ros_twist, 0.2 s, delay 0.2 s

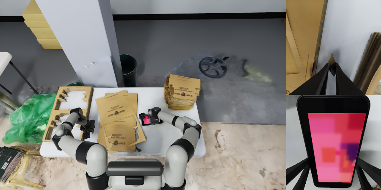R 449 -104 52, 0 1 -100, 99 14 0, 80. L 358 365 66, -14 -12 -98, -17 98 -10, 13. Camera -81 -35 1260, 53 1 -85, -1 -100 -1

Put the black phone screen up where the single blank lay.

right_twist: {linear: {x: 0.000, y: 0.000, z: 0.000}, angular: {x: 0.00, y: 0.00, z: 0.00}}
right_gripper: {position: 0.070}
left_twist: {linear: {x: 0.002, y: 0.004, z: 0.018}, angular: {x: 0.00, y: 0.00, z: 0.00}}
left_gripper: {position: 0.002}
